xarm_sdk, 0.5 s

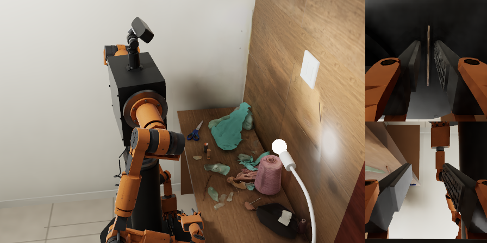R 152 -203 40, 15 85 -50, -99 17 0, 38. L 137 46 -329, -2 -24 -97, 100 -4 -1, 17. Base. Camera -232 -1332 1359, 25 79 -56, 95 -30 0
right.set_servo_cartesian([152.1, -203.2, 40.0, -179.6, 60.2, -99.5])
right.set_gripper_position(448)
left.set_servo_cartesian([136.9, 45.8, -329.1, -179.4, 13.7, 88.1])
left.set_gripper_position(194)
base.move(0.0, 0.0, 0.0)

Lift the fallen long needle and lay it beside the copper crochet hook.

right.set_servo_cartesian([152.2, -203.1, 40.2, -179.4, 60.3, -99.3])
right.set_gripper_position(472)
left.set_servo_cartesian([136.7, 45.5, -332.8, -179.4, 13.7, 88.1])
left.set_gripper_position(189)
base.move(0.1, 0.3, 0.0)
